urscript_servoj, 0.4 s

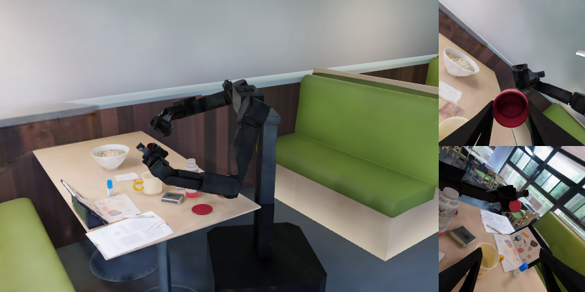R joints -63 38 70 -96 -28 28 -15, 553 9 265, 10 99 -4, 78 -5 62, 70. L joints 27 -27 0 78 118 -30 -78, 584 231 258, 22 -96 19, -72 -3 69, 39. Torso joints 100. Base. Camera 478 1932 879, -11 -93 -34, -99 12 0
servoj([-1.0949, 0.6599, 1.2243, -1.6725, -0.4828, 0.4882, -0.2588]) # right
rq_move(76) # right
servoj([0.4721, -0.4782, -0.0054, 1.3661, 2.0536, -0.5250, -1.3590]) # left
rq_move(155) # left
set_torso([0.100])
set_base([0.000, 0.000, 0.0000])

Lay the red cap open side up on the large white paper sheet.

servoj([-1.0491, 0.8006, 1.2228, -1.7291, -0.5164, 0.5574, -0.3472]) # right
rq_move(71) # right
servoj([0.4401, -0.6260, -0.0464, 1.2791, 1.9755, -0.7407, -1.3422]) # left
rq_move(190) # left
set_base([0.000, 0.000, -0.0012])
